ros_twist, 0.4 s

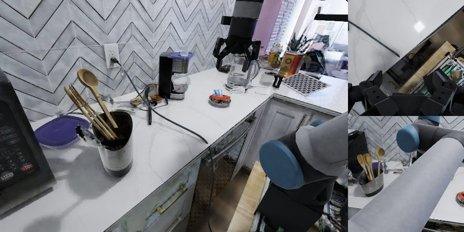R 329 2 306, 1 1 -100, -66 -75 -1, 85. Camera 75 566 464, 57 -63 -53, -72 -70 6

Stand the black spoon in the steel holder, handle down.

twist: {linear: {x: 0.075, y: -0.017, z: 0.000}, angular: {x: -0.02, y: -0.01, z: 0.03}}
gripper: {position: 0.085}
